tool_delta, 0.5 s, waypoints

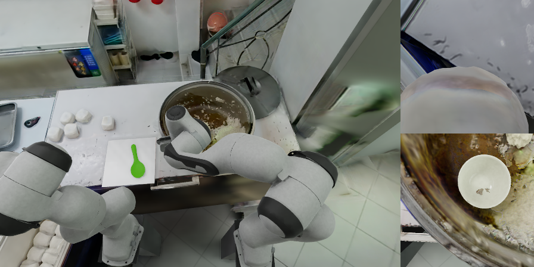R -49 945 475, 7 100 2, 98 -8 20, 46. L -667 1066 341, 1 100 -1, 76 0 65, 60. Camera 1478, 2 86 50, 100 -2 0

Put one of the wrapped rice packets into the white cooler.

R490574497501500506501 L452442494500498480495
